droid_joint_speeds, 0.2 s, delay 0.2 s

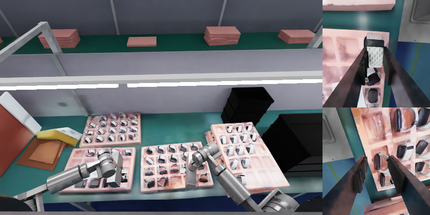R joints 111 -92 -105 -66 -4 85 -50, 397 -152 152, 9 2 -100, 99 -14 9, 32. L joints 72 77 -40 -77 -23 81 25, 392 243 141, -2 -12 -99, -100 -7 3, 19. Torso joints 340. Base. Camera 60 2 1116, 69 0 -73, 0 -100 0

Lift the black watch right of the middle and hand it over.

[0.40, 0.01, 0.26, 0.92, 0.02, -0.11, 0.23, 0.66, 0.03, -0.03, 0.00, 0.06, 0.03, -0.09, 0.01, 0.88, 0.000, 0.001, 0.001, 0.01]
